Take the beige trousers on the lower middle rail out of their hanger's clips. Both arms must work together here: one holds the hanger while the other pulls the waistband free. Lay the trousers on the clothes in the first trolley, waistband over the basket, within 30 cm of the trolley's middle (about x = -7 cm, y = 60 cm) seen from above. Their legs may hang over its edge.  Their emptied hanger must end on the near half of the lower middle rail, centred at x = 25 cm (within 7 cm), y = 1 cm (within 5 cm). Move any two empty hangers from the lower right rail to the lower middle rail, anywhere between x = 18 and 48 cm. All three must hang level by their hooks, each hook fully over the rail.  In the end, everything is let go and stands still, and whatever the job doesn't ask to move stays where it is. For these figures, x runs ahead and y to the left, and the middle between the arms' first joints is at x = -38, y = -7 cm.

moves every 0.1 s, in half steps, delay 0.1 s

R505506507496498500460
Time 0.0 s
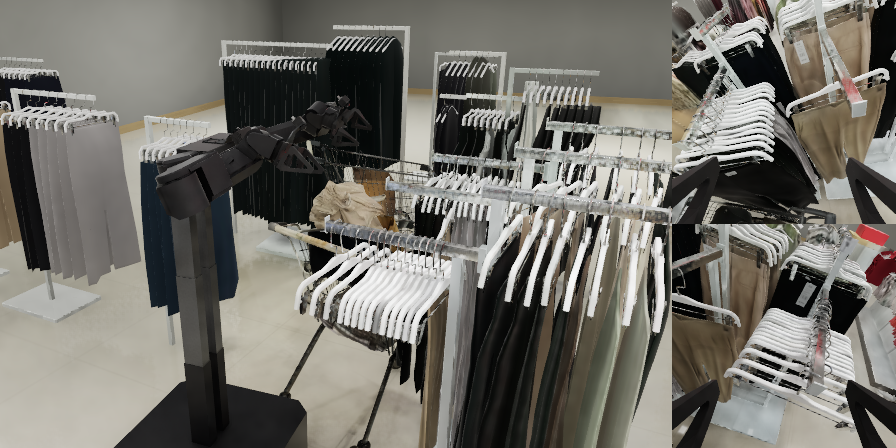C520 R493600621587537468477473407099e413593578 L530598725587537467455533417099e498591812

R507514514489496500460
R514528527479492501460
R522542541474488503467e542462523
R524556553468484505483e559454532
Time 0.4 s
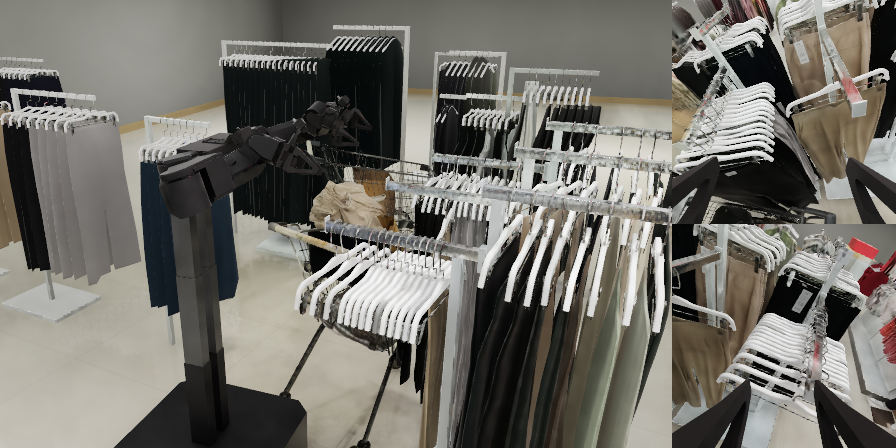C520 R496602622588532465477466409043e416591579 L530598725587537467455533417099e498591812

R519550557459484504495
R522554560461484504500
R524564559463484505500
R526558552463484503500
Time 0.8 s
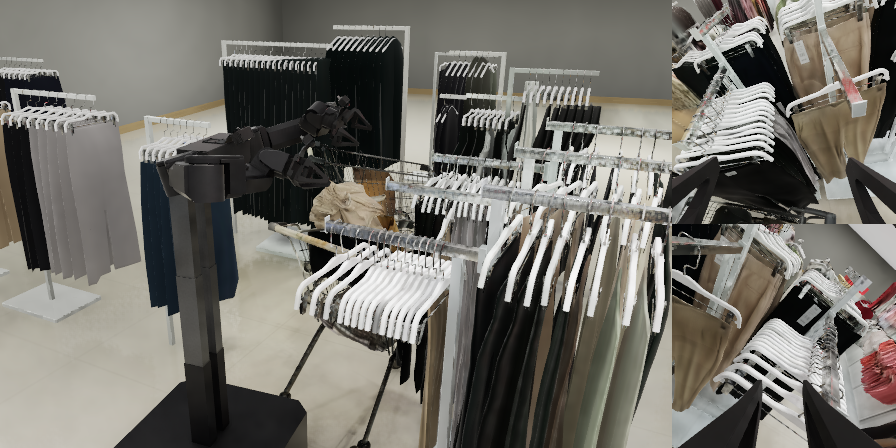C520 R501611633592523467485443419031e429586585 L530598725587537467455533417099e498591812

R527562545463488505500e575500543
R532562541463490505500e572516539
R536562544463490505500
R534560541465490502500
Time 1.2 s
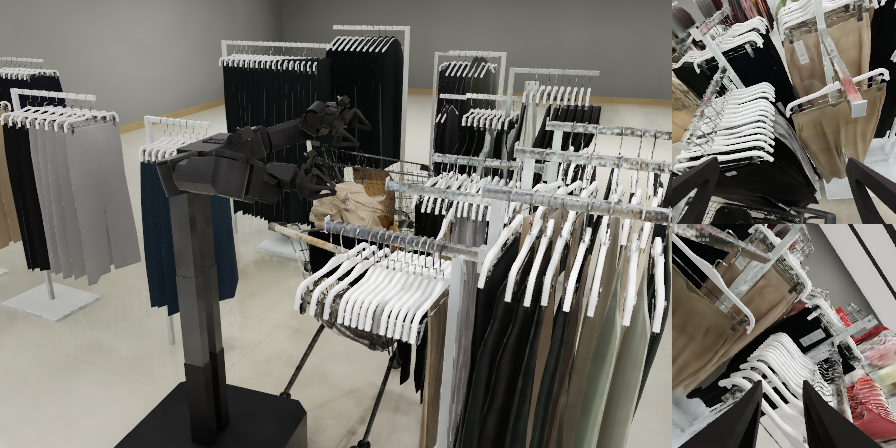C520 R506620643595514472492425435031e443587593 L530598725587537467455533417099e498591812

R534558541462490501500e551548522
R532558541462490501500e542560516
R532558539468492501500
R534546545465490498500
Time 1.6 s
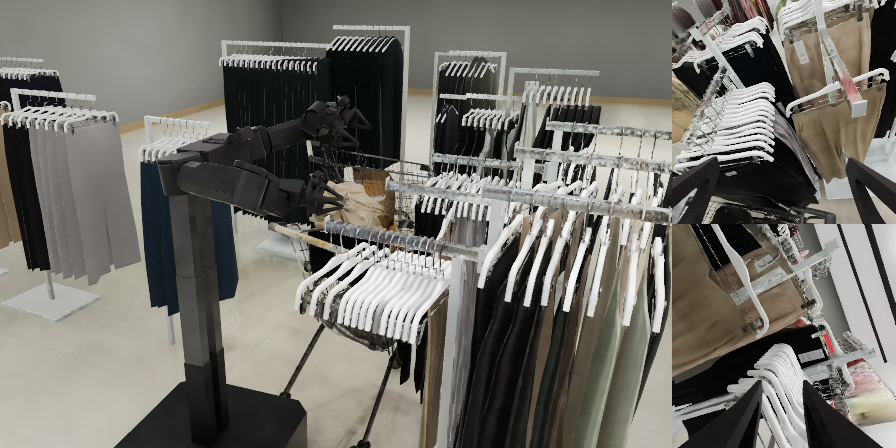C520 R511632652597509477498410456031e453595597 L530598725587537467455533417099e498591812

R534546547463488499500e538542527
R536552540463490499500e530552519
R538556539470492498500
R529530526480496499500
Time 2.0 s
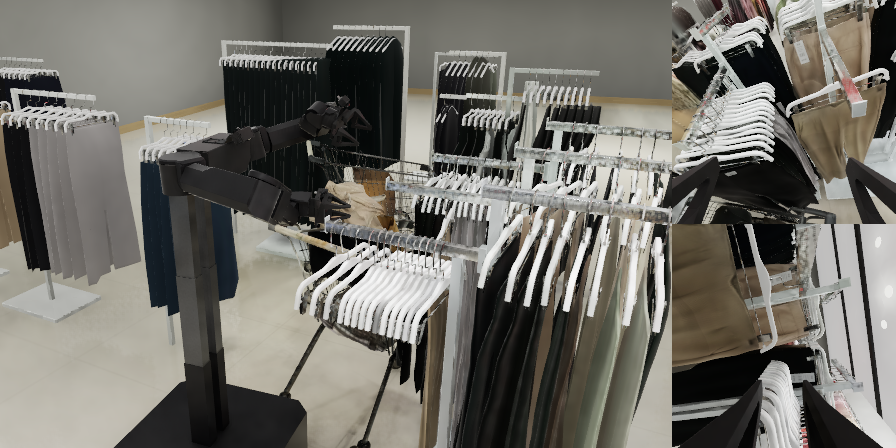C520 R517642661599504484501402480031e460603602 L530598725587537467455533417099e498591812

R539522520482498498500e516534513
R554530512477502500500e512546508
R562534505482508498500
R568520494489512498500
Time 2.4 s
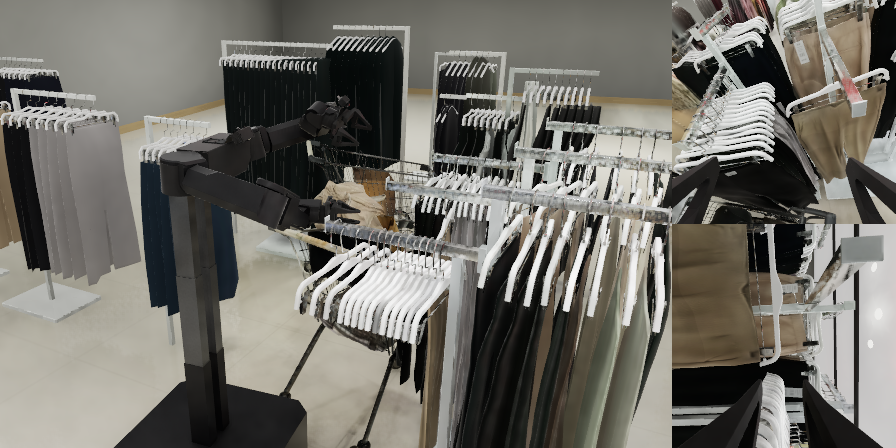C520 R525648665599502485501400495031e464608606 L530598725587537467455533417099e498591812

R575508496495514498500
R580504481497520497500e514536516
R554504484497514497500e503540503
R551510481502514499500
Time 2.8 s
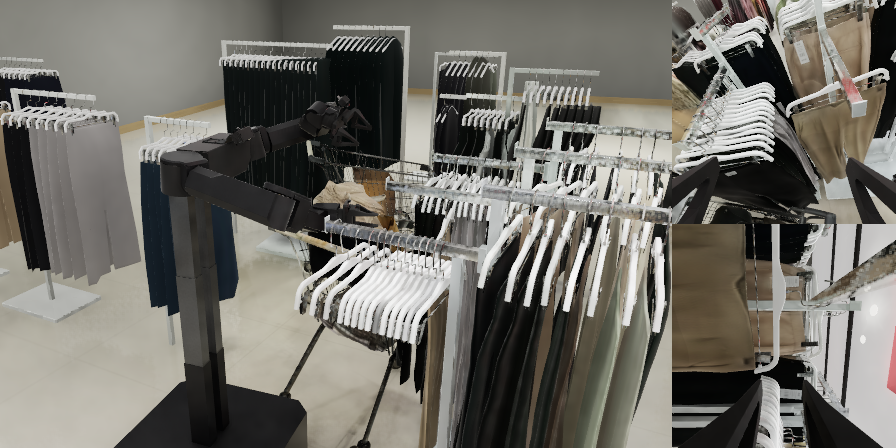C520 R538649664597500477500400500031e468612611 L530598725587537467455533417099e498591812

R562506483498514501500
R576500480499520498500
R553496487499514496500
R546502485499512498500
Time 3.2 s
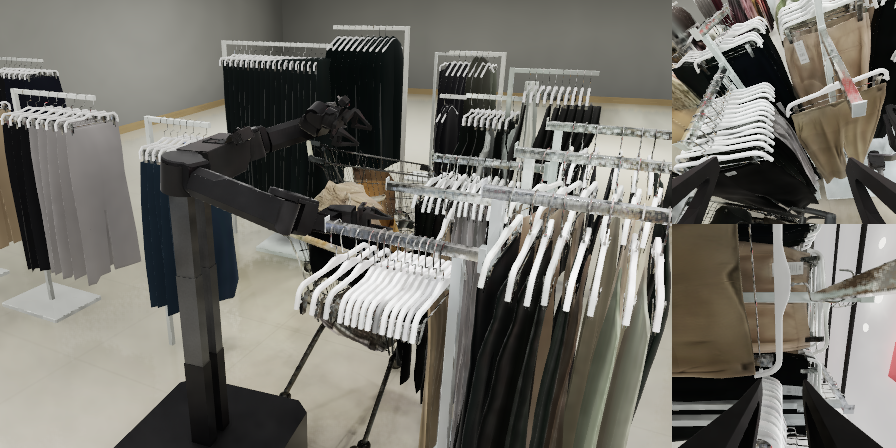C520 R549650661595499469499400500031e470616615 L530598725587537467455533417099e498591812

R543508484501512502500
R545506488500512500500
R537502491499510498500
R529504491500510500500
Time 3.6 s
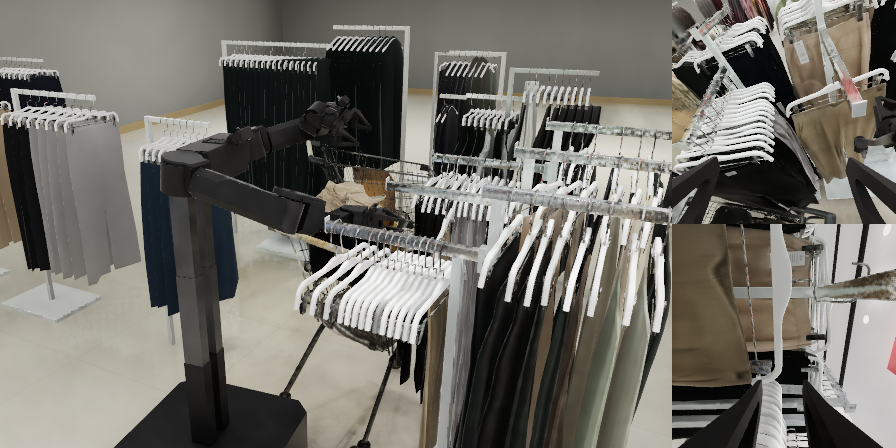C520 R556651659593499463499400500031e473617619 L530598725587537467455533417099e498591812

R523504492501508502500
R519502495
R518502496500504500500
R516504496500506500500
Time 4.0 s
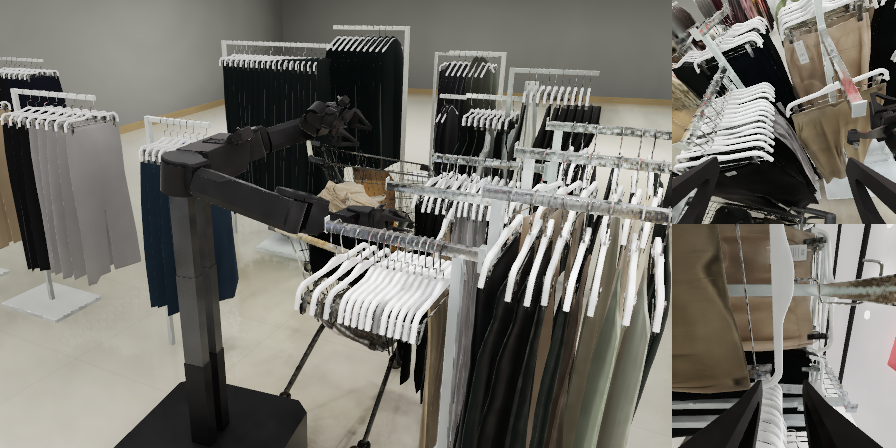C520 R560651658592499460499400500031e474618621 L530598725587537467455533417099e498591812

R516506498
R516506498501506502500e504514511
R511504496
R506502500
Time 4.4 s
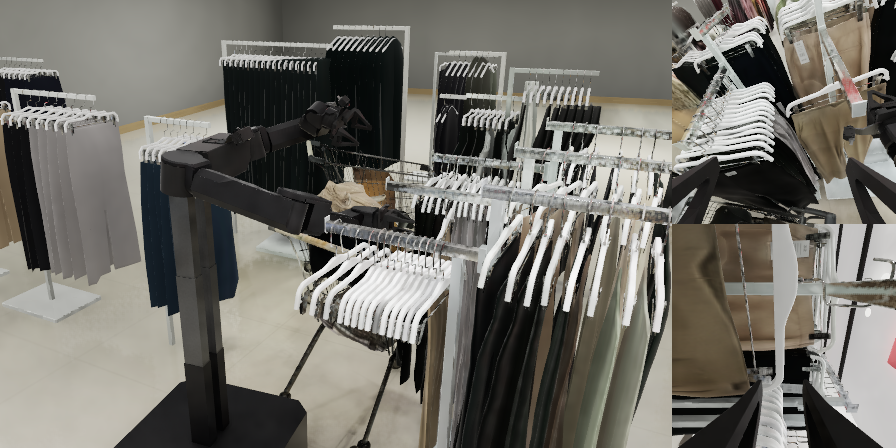C520 R563652657591499458500400501031e475619623 L530598725587537467455533417099e498591812

hold
hold
hold
hold
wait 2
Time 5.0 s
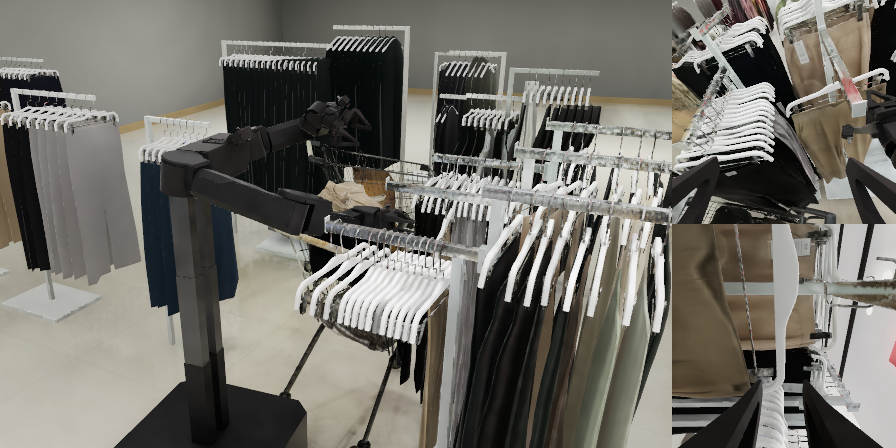C520 R564652657590500457500400500031e475619623 L530598725587537467455533417099e498591812

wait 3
R518500491
R535500485
R555498469
R560498465
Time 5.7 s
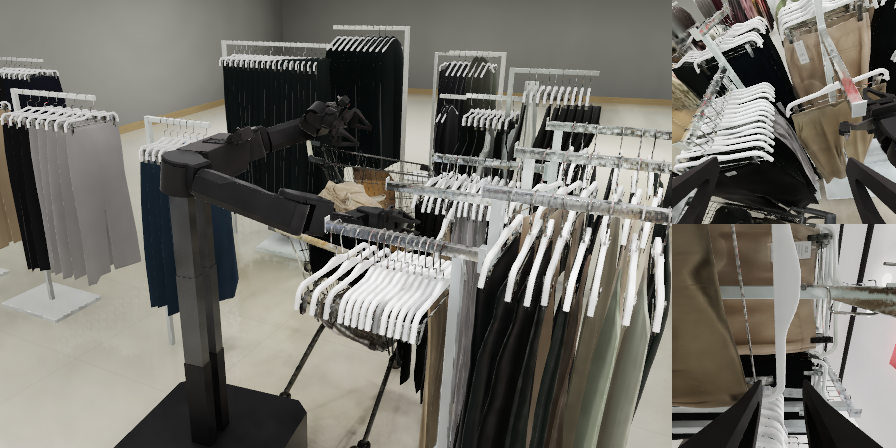C520 R568652656591500459500400500031e476620625 L530598725587537467455533417099e498591812

R547498466
R538500469
R531502476
R528500479
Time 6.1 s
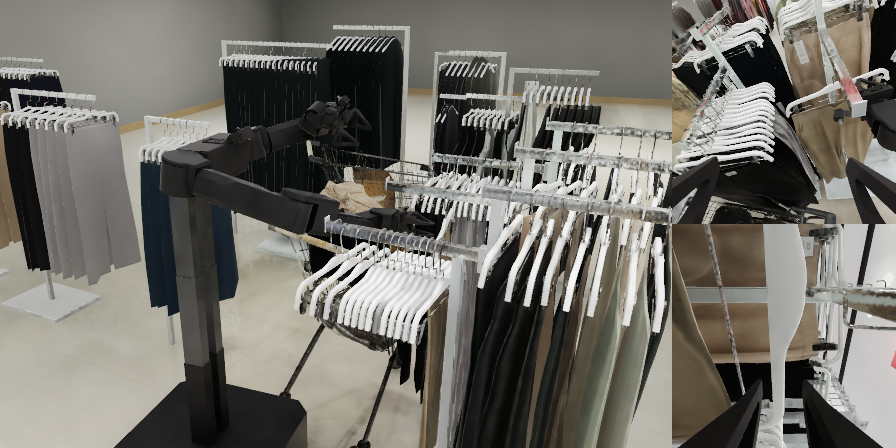C520 R578652652591499458499400501031e478621628 L530598725587537467455533417099e498591812

R523500483
R516500486
R511502490
R512502491
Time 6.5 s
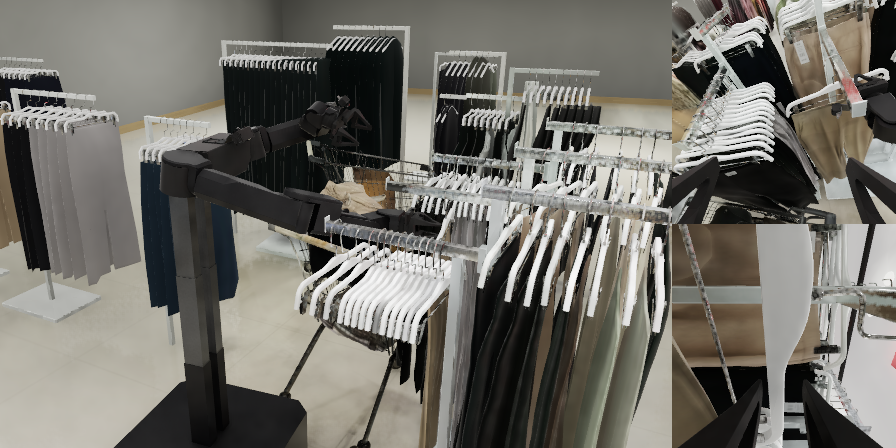C520 R582651649590499457499400501031e479621631 L530598725587537467455533417099e498591812

R514502491
R514500491
R513500489
R509500490
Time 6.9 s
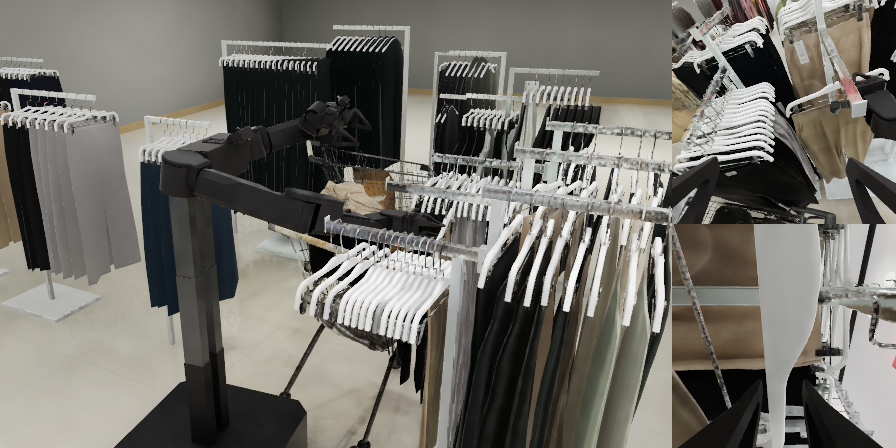C520 R584651648590499457499400501031e479622633 L530598725587537467455533417099e498591812

R504502494
hold
hold
hold
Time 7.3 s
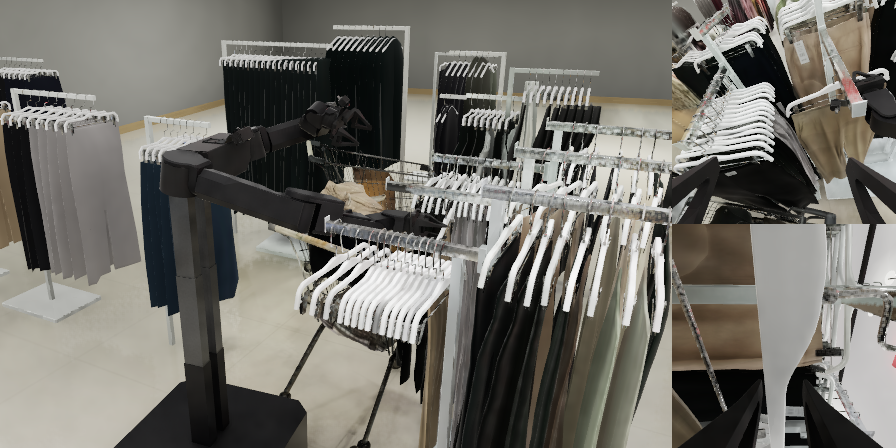C520 R585652647590499457499400501031e479622633 L530598725587537467455533417099e498591812

hold
hold
hold
R500500500500500500469
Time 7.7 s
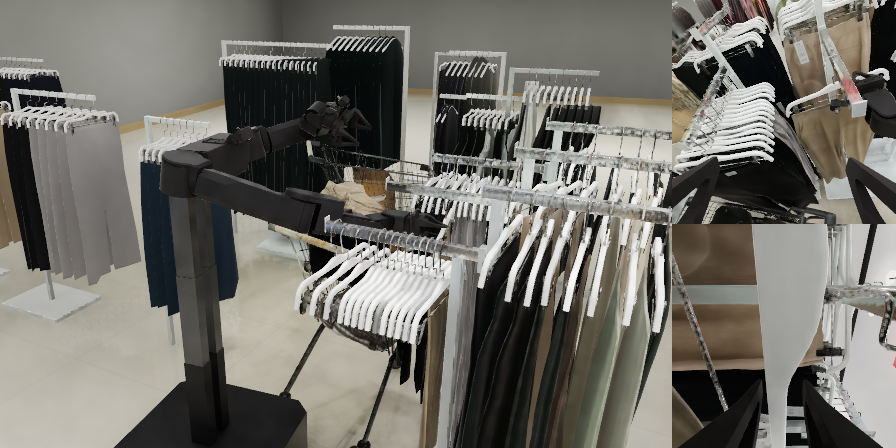C520 R585652647590499457500400501031e479622633 L530598725587537467455533417099e498591812

R500500500500500500469
R500498500499500498482
R500494500499498498488
R500496500499500498488
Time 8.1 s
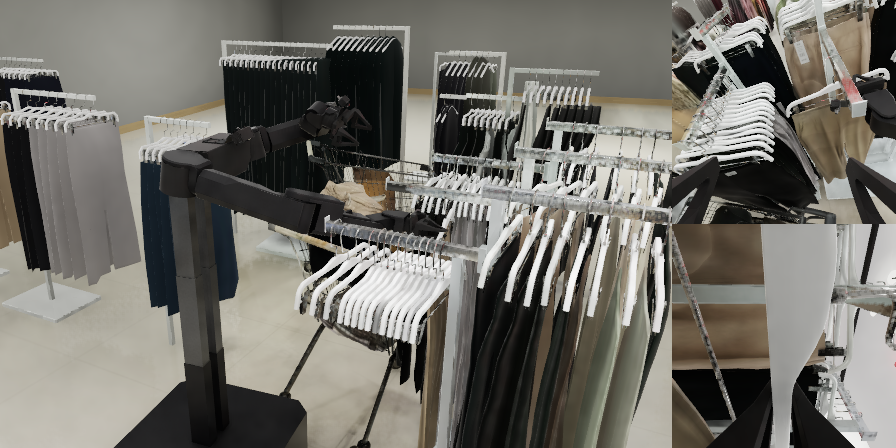C520 R585652647590500457500400500012e479622633 L530598725587537467455533417099e498591812

R500496500499500498488
R483494511500492500490
R467490521500484500490
R445496542501470502490
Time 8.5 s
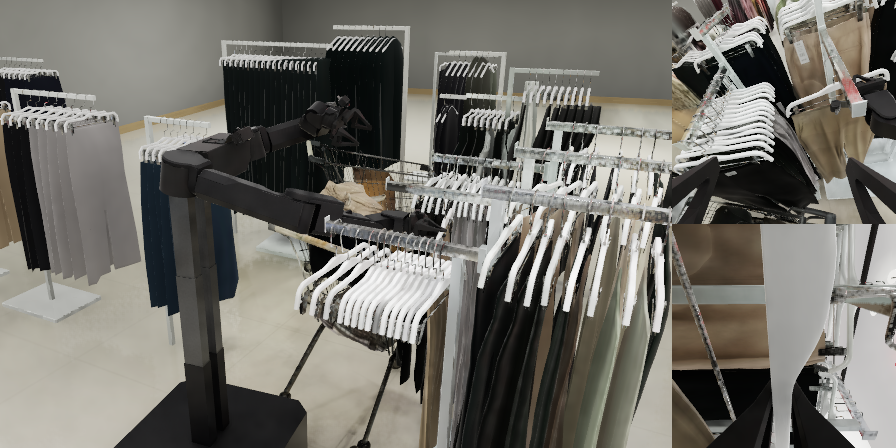C520 R584653648591500458500400499012e479622632 L530598725587537467455533417099e498591812

R435494550498464501490
R453494541498474501490
R456494542500476500490
R454494538499474498490
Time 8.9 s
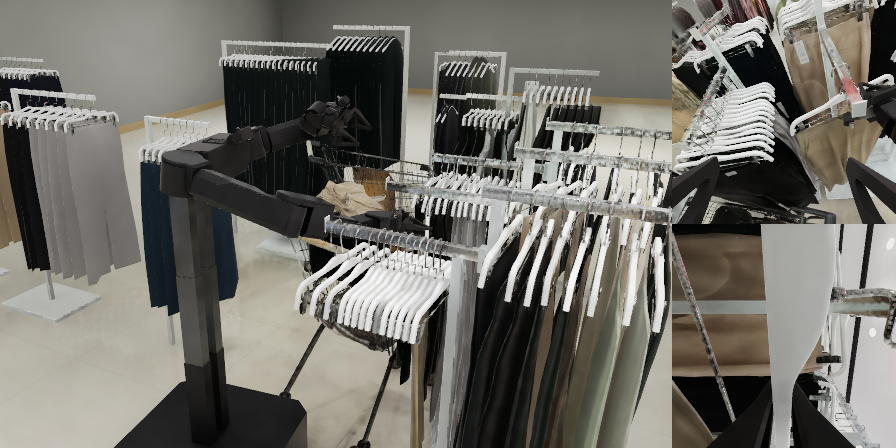C520 R575653653596501473501400499013e474620621 L530598725587537467455533417099e498591812

R450494544499472498490
R469494524498484501490
R473494520500488500490
R473494520499486498490
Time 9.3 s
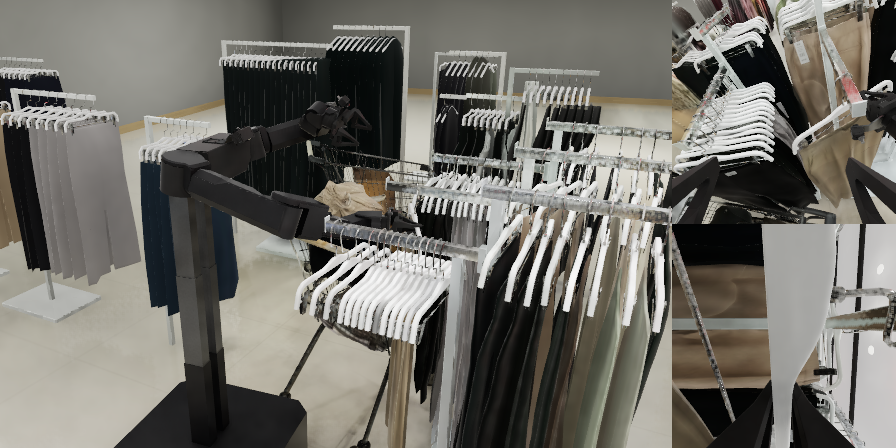C520 R569653658599501485501400499012e471619616 L530598725587537467455533417099e498591812

R472494521499484498490
R476494515500488500490
R476496515500490500490
R483496513497492499490
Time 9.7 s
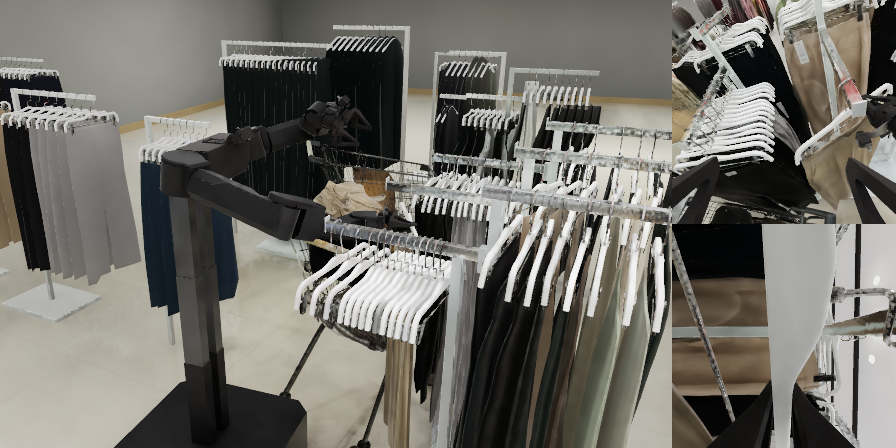C520 R565653661600501492501400499012e470619614 L530598725587537467455533417099e498591812

R486500509
R486504509
R483508511
R483510513
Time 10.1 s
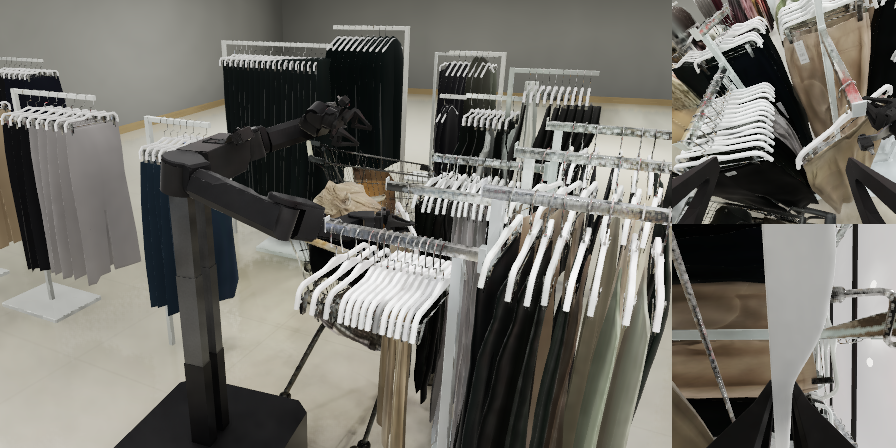C520 R564653662600500494500400500012e470619614 L530598725587537467455533417099e498591812

R486508509
R489506506
R489504506
R489504506
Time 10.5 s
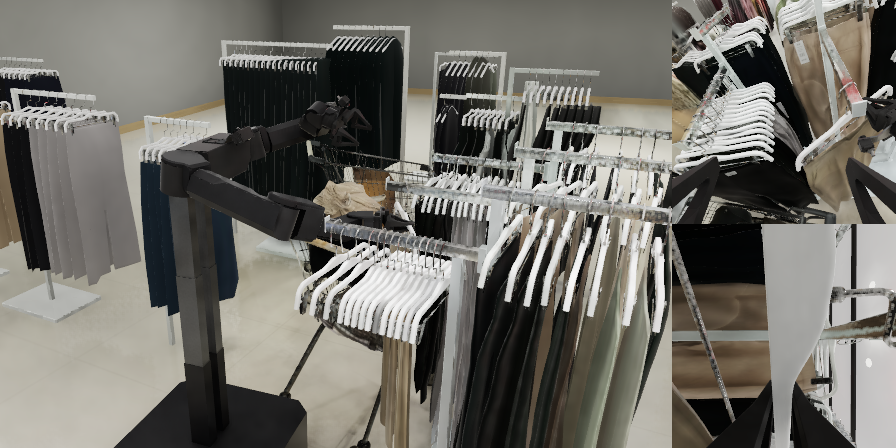C520 R563653663600499495499400500012e470619614 L530598725587537467455533417099e498591812

R493504505
R496504501
R498504501
hold
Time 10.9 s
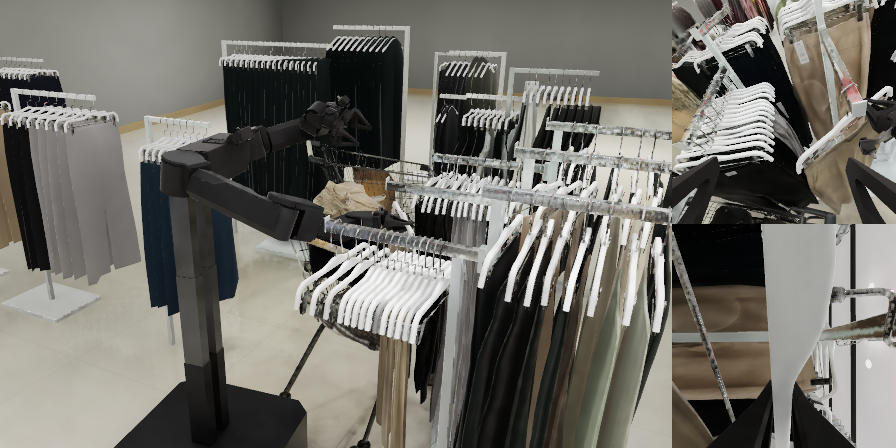C520 R562653663600499496499400500012e469619613 L530598725587537467455533417099e498591812

hold
hold
hold
hold
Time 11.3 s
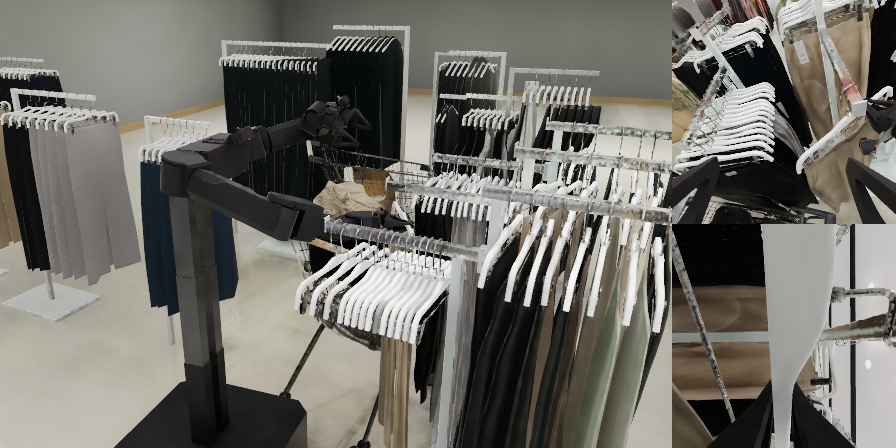C520 R562653663600499496499400500012e469619613 L530598725587537467455533417099e498591812

hold
hold
L502500499e500500500
L508504499503500497500e499502503
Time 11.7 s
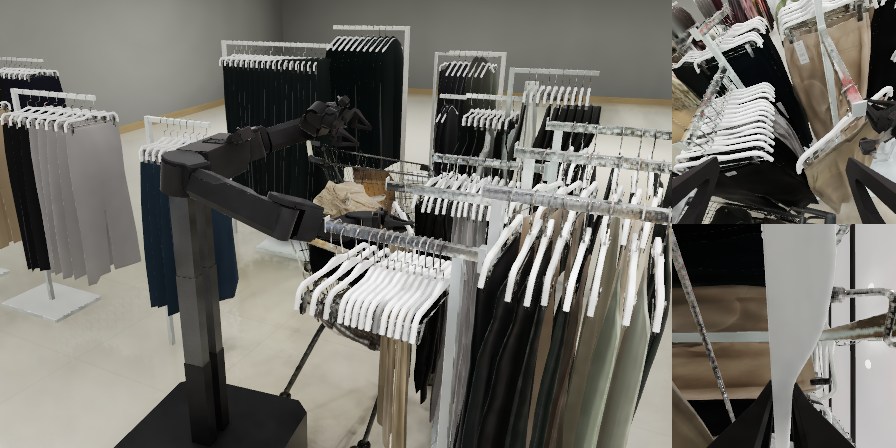C520 R562653663600499496499400500012e469619613 L530598725587537467455533417099e498591812

L519508499507502495500e496504508
L530518502509504495500e493508511
L544530509511502496500e491512516
L552542513514500497500e490514519
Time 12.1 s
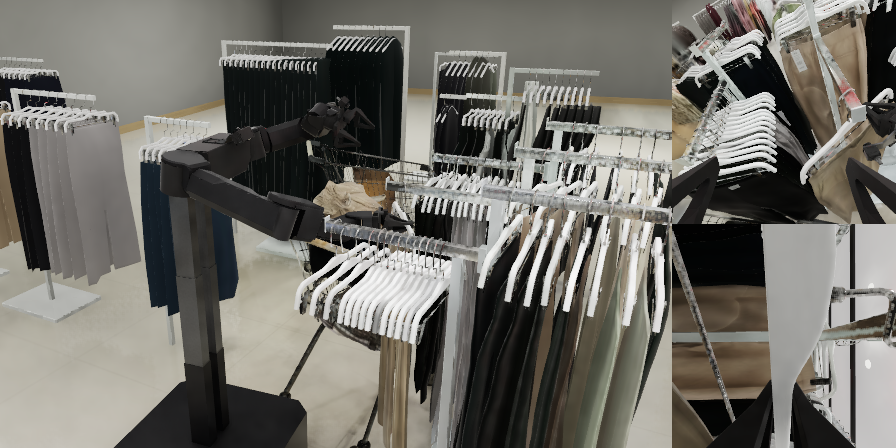C520 R562653663600499496499400500013e469619613 L533598723588532464453540421099e498591812

L557554509516504498500e491516516
L556564507517508500500e489516521
L559576515514510503500e484518525
L554586514514514503500e482520526
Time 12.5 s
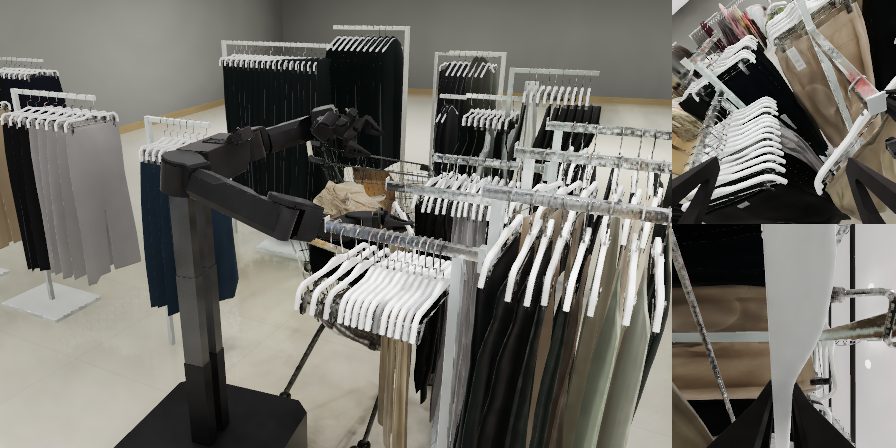C520 R562653663600499496499400500013e469619613 L541606721586531459448550431099e496594816

L551596522513514506500e482520526
L542606523509518512500e480520527
L535610525506520515500e480520527
L527614533502520516500e478520527
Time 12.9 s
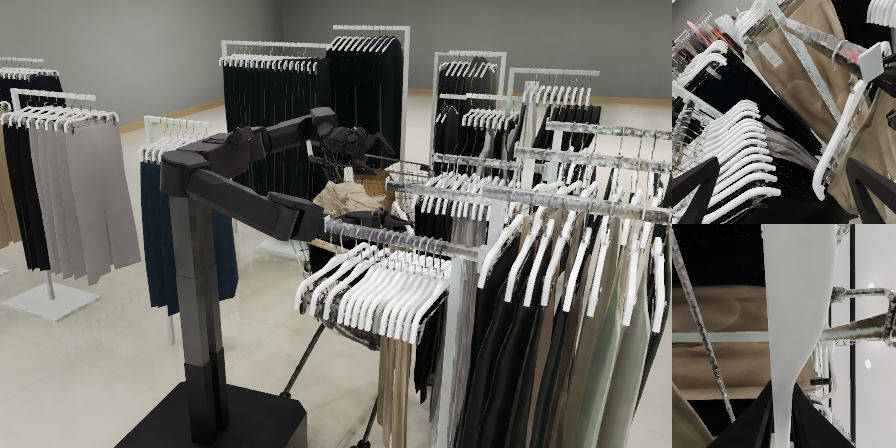C520 R562653663600499496499400500013e469619613 L548622721576535446436554445099e492597821

L516616537497520520500e477518525
L504614545494518524500e476518526
L497606550489516523500e476518526
L490598553484514525500e477516524
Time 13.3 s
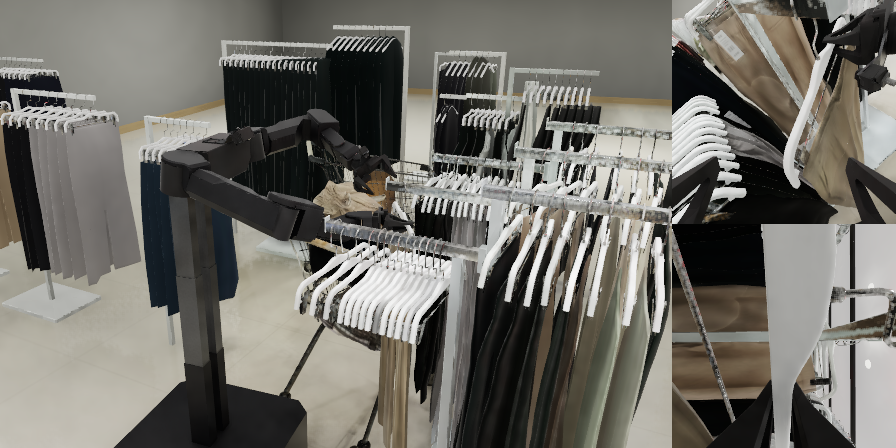C520 R562653663600499496499400500013e469619613 L547641724559540429420543458099e488600825

L484590555483512528500e478516521
L483578557482508526500e478514521
L482566556479504525500e479514518
L480558556480502522500e481512518
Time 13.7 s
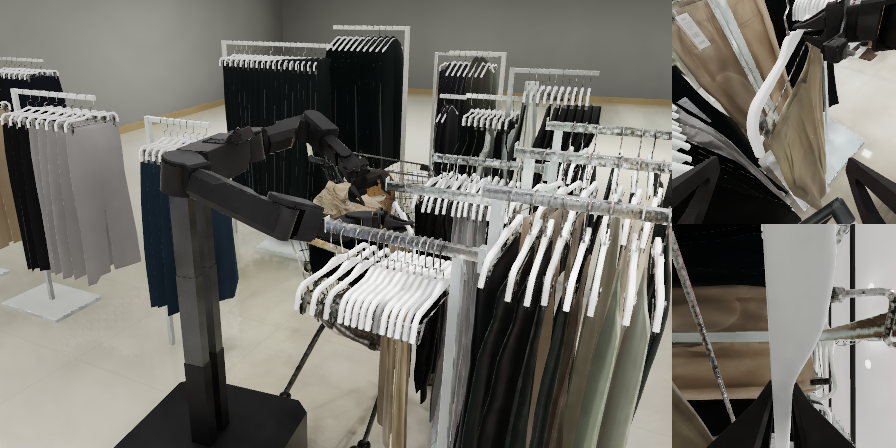C520 R562653663600499496499400500013e469619613 L541655731542536417409522464099e484602829

L481548554482500520500e482510515
L486540550484498519500e483508513
L490532542487498516500e487508511
L494526534492496512500e490506508
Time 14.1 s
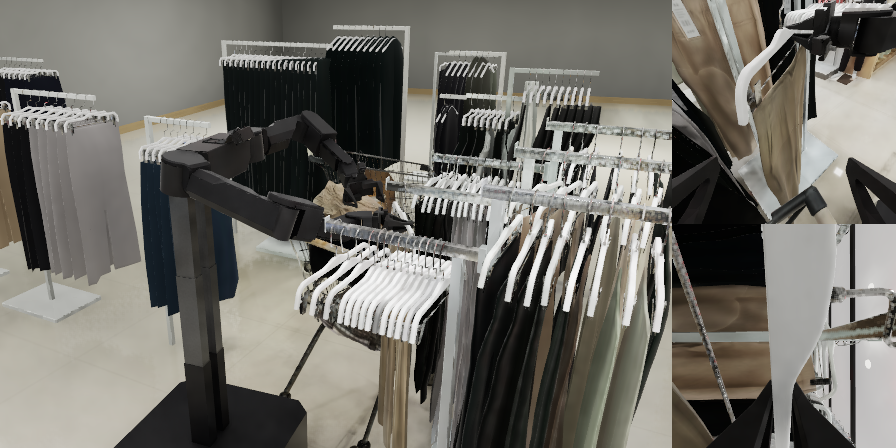C520 R562653663600499496499400500013e469619613 L536660738535527410406506466099e481604832

L497520527496496508500e492504507
L500516517500496504500e495502504
L504510511
L500512511
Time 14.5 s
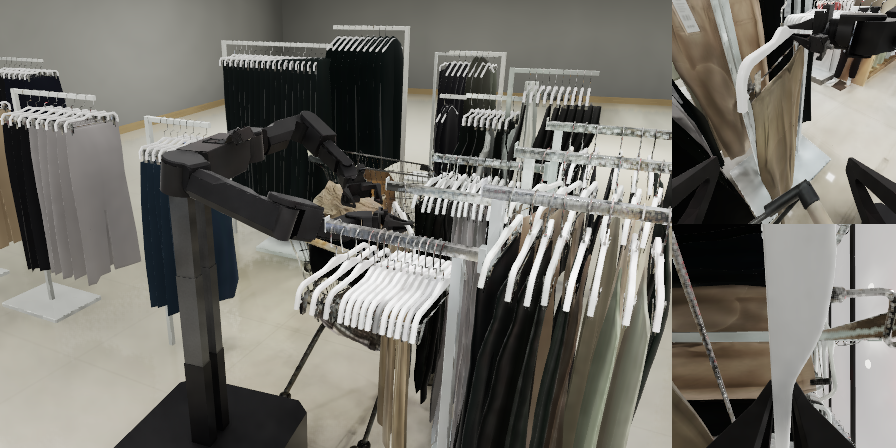C520 R562653663600499496499400500013e469619613 L535662741534525409406501465099e480604833

L500510511
L499510509
L501510508
L500508504
L501504504
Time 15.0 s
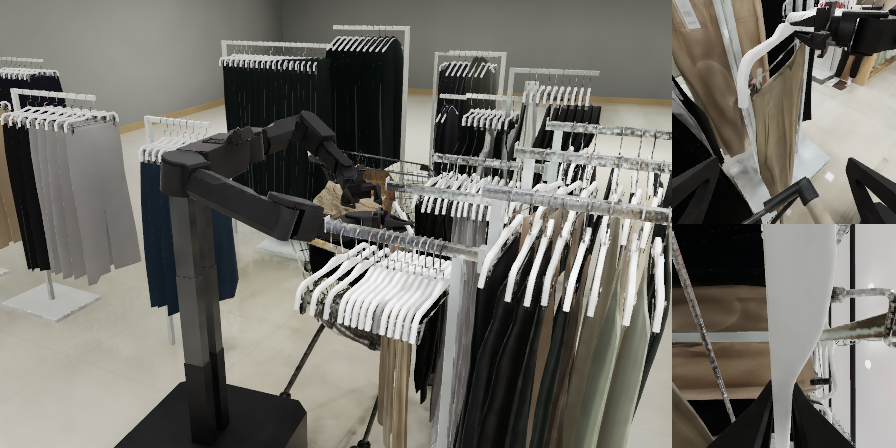C520 R562653663600499496499400500013e469619613 L535663741534526410407500464099e480604833

hold
hold
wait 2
L517512489500504500460
L532524477500508500460
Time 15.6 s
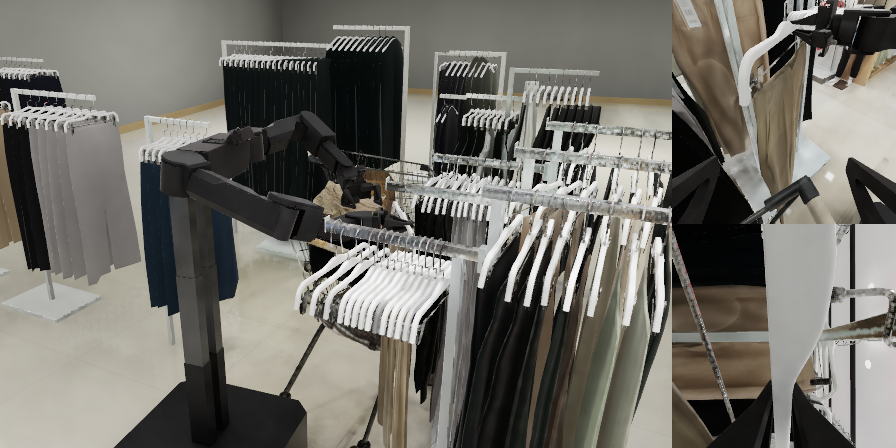C520 R562653663600499496499400500013e469619613 L536664742535525410407500464092e481605832

L551538464503510501465
L553538453502514499485e569528445
L554538461502510499500e557534451
L555530458501506497500
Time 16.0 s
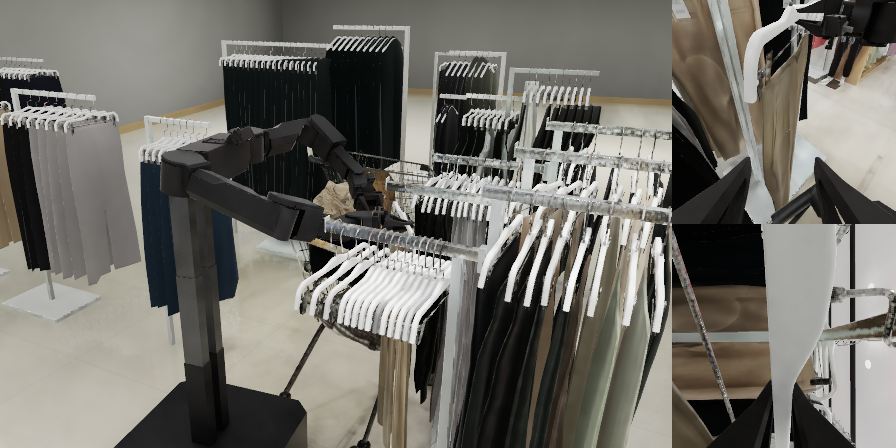C520 R562653663600499496499400500013e469619613 L544671737529526408405498470049e491607824

L551520447500508496500
L537512446499508496500
L524512450
L516506456
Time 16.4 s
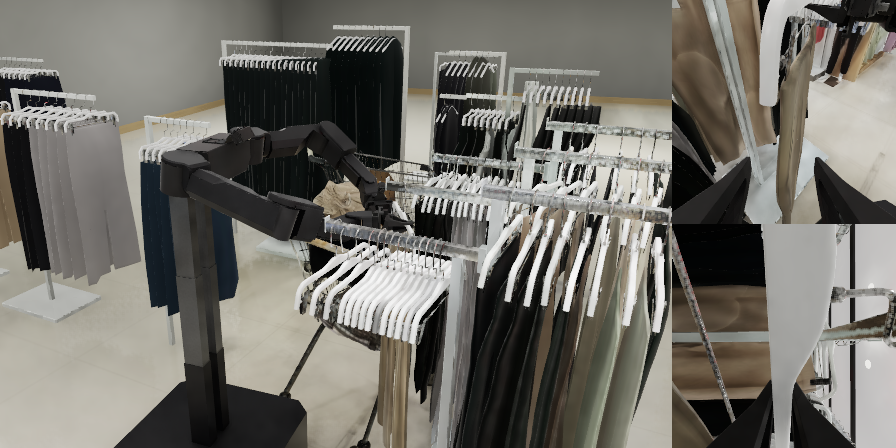C520 R562653663600499496499400500013e469619613 L551677730526527407404499473049e500612815

L511502453
L507498455
L503496469e508512488
L503496473e507512491
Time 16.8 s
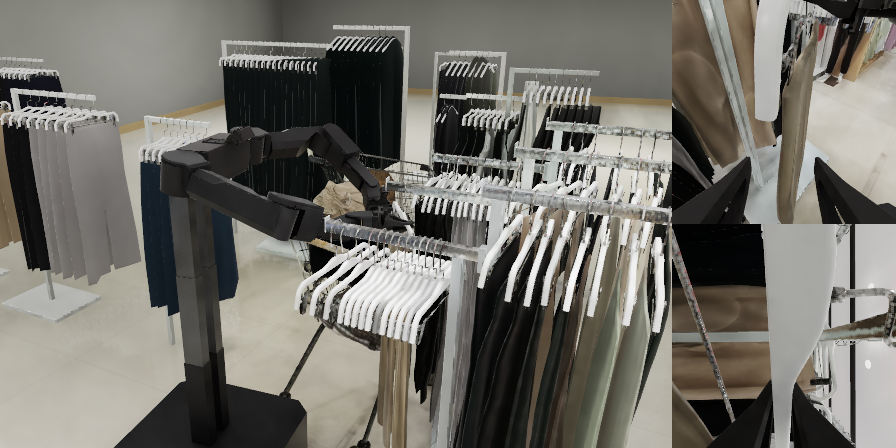C520 R562653663600499496499400500013e469619613 L553679725525527407404499473049e503613811

L505496473
L504496471
L503496467
L503496467
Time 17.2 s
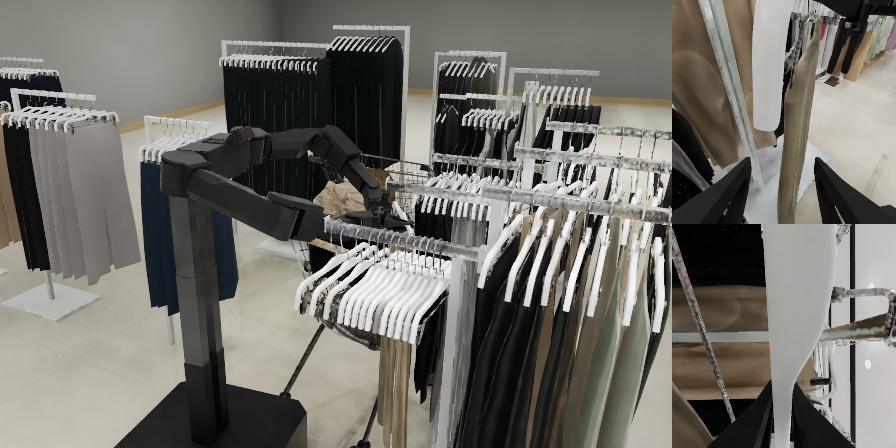C520 R562653663600499496499400500013e469619613 L554679722526527407404499473049e504615810

L503496469
L501494474
L499492481
L499492485
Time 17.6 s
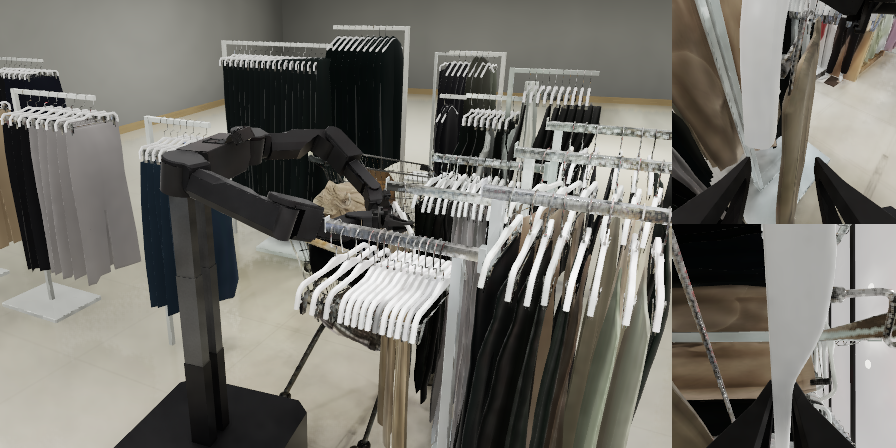C520 R562653663600499496499400500013e469619613 L554680720525527407404499473049e505615808

L499492485
L501492485
L499492485
L499494485
L498496490
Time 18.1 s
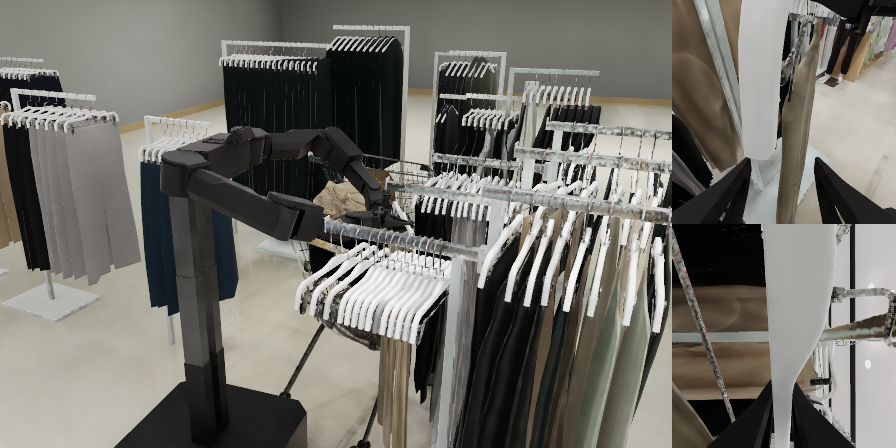C520 R562653663600499496499400500013e469619613 L555679719525526407404499474049e505616808

L498498494
hold
hold
hold
L499498498500502500460
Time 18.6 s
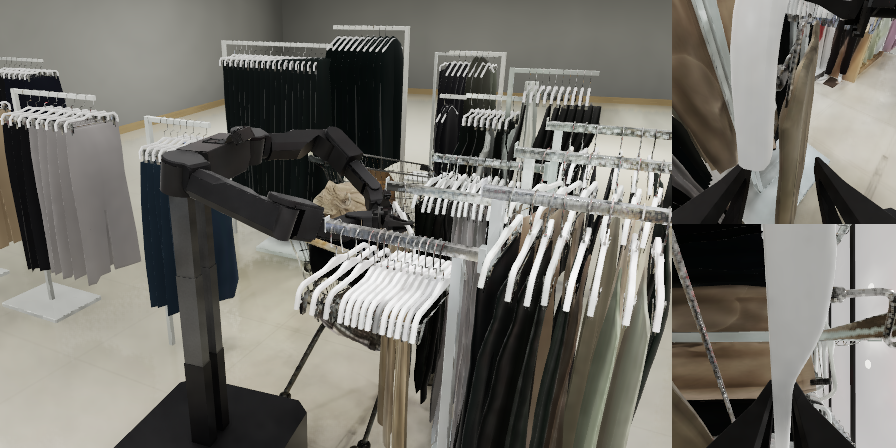C520 R562653663600499496499400500013e469619613 L555679719525526407403499474049e505616807

L499498498500500500460
L502498499500500500465
L497500499500502500485
L500498500500500500489
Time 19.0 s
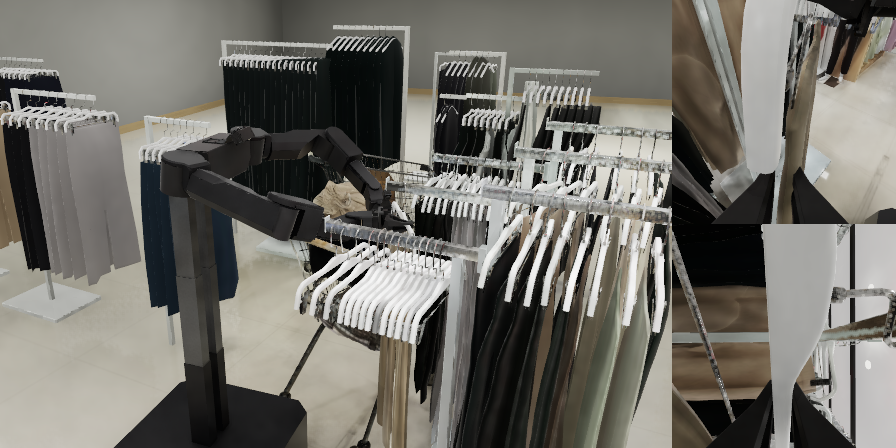C520 R562653663600499496499400500013e469619613 L555679719525526407403500474011e505616807

L500500500500500500489
L500498500500500500489
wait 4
L500514506
L500530511
L499530509
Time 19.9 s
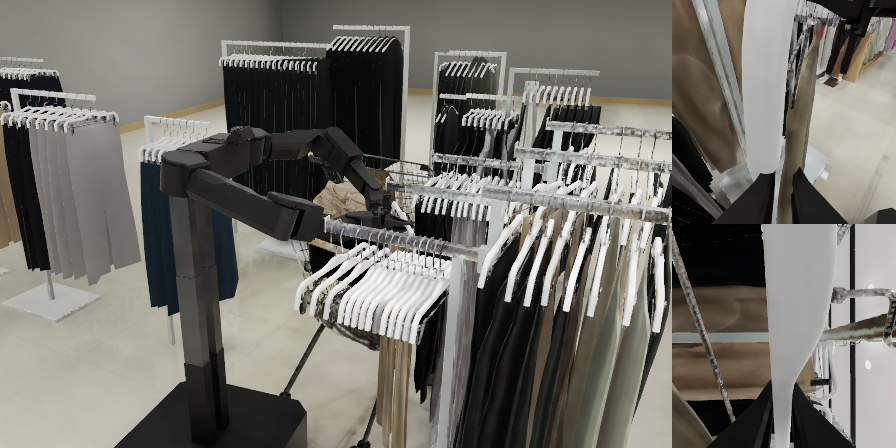C520 R562653663600499496499400500013e469619613 L555679718525525406403499474011e505616807

L500536511
L499540515
L500542517
L505536519
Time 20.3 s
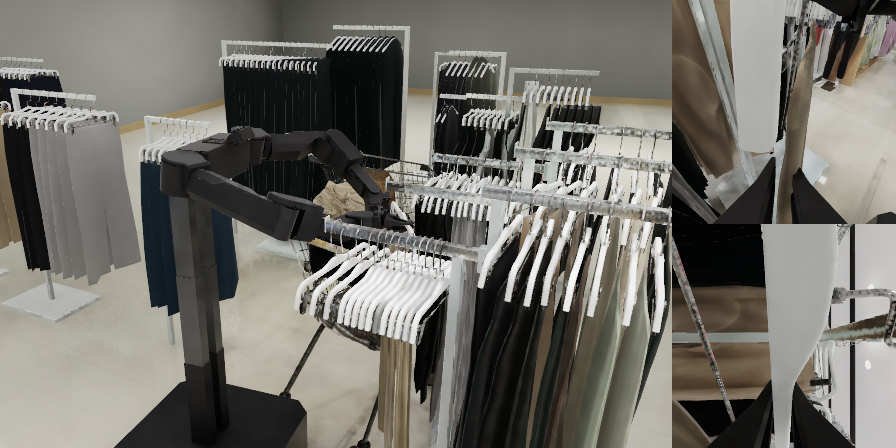C520 R562653663600499496499400500012e469619613 L554682718523523405403498476011e506618806

L511532524506496500490
L512534526506496500490
L510538528506494500490
L509542529506494500490
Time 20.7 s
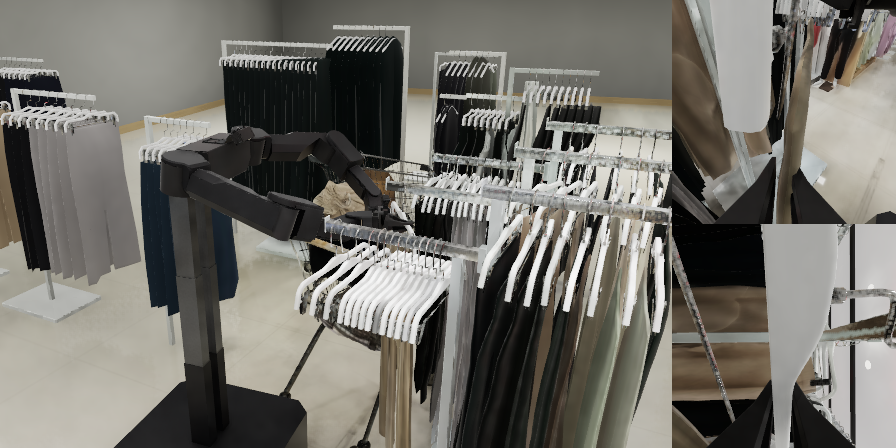C520 R562653663600499496499400500012e469619613 L553685718523523405403498476010e506619805

L510528522
L508502510497498499492
L506490504497500499492
L504490500497500499492
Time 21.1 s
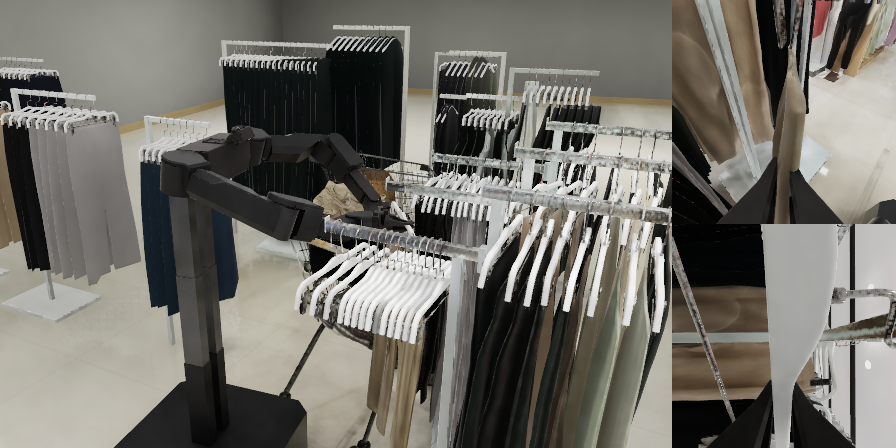C520 R562653663600499496499400500012e469619613 L554692722525528407403499474008e507621805

L507490502
L507490502
L507490502
L507492502
